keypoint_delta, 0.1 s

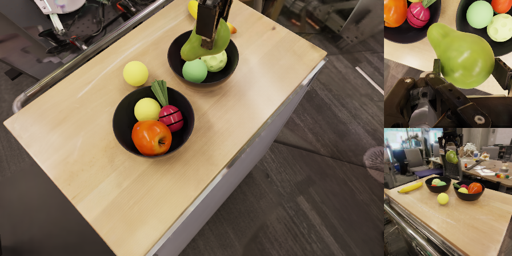R 40 339 356, -8 99 -6, 38 9 92, 65. Camera 557, 0 89 45, 100 0 0

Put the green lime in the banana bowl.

R506527536530505538492496466
